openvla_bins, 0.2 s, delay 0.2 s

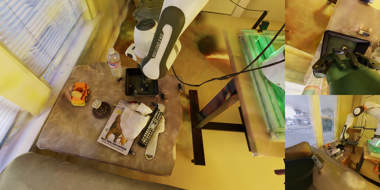R 13 -89 808, 0 44 90, 27 86 -43, 44. Camera 721, 0 -45 -89

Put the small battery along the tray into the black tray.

128 128 128 128 128 128 12
